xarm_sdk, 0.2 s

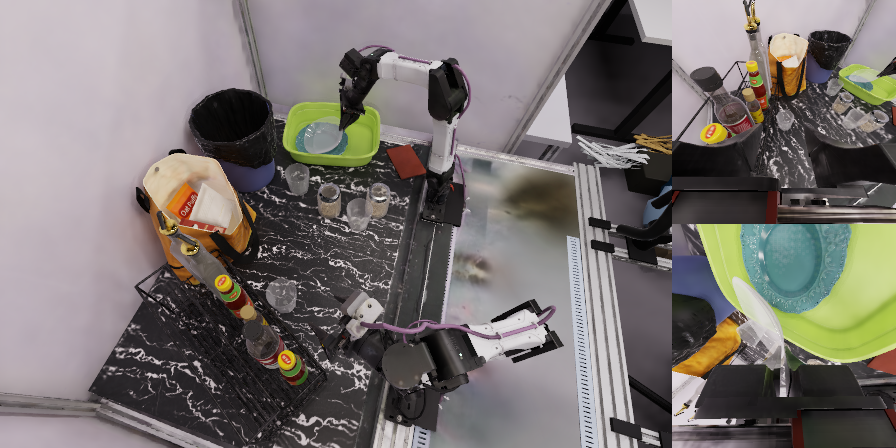R 375 -405 157, 44 16 -89, -80 -39 -46, 3. L 213 281 344, 91 -41 -9, -41 -91 1, 69. Camera 142 451 972, 15 -49 -86, -96 -28 0
right.set_servo_cartesian([375.3, -405.0, 156.5, -152.5, -2.4, -65.5])
right.set_gripper_position(34)
left.set_servo_cartesian([213.3, 280.9, 343.6, 174.4, -84.6, -18.8])
left.set_gripper_position(679)

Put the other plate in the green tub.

right.set_servo_cartesian([399.5, -444.8, 135.0, -154.0, -8.1, -73.9])
right.set_gripper_position(0)
left.set_servo_cartesian([213.4, 280.9, 343.6, 174.0, -84.6, -18.4])
left.set_gripper_position(686)
